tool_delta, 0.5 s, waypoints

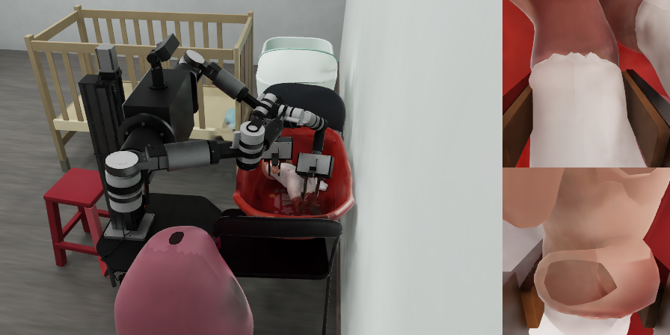R 97 1094 1559, 0 100 0, -100 0 2, 32. L 236 1114 1432, -18 72 -67, -92 13 38, 40. Camera 1291, 0 56 83, 100 0 0

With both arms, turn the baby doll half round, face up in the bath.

R492503520500498508468 L491513517494501507460
